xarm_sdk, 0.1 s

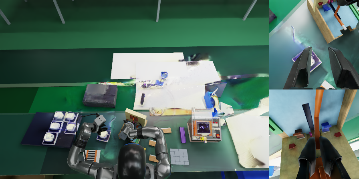R 326 23 118, 44 -11 -89, 55 81 17, 7. L 292 191 187, 34 -54 -77, -79 -60 8, 26. Camera -97 -6 1178, 57 0 -82, -1 -100 -1
right.set_servo_cartesian([325.8, 22.5, 118.0, 169.0, 24.9, 141.2])
right.set_gripper_position(77)
left.set_servo_cartesian([291.9, 191.0, 187.4, 174.4, -39.2, -49.1])
left.set_gripper_position(274)

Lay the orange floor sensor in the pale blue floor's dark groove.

right.set_servo_cartesian([335.7, 15.8, 119.5, 171.5, 30.8, 144.2])
right.set_gripper_position(0)
left.set_servo_cartesian([291.9, 191.1, 187.5, 174.4, -39.1, -49.1])
left.set_gripper_position(286)
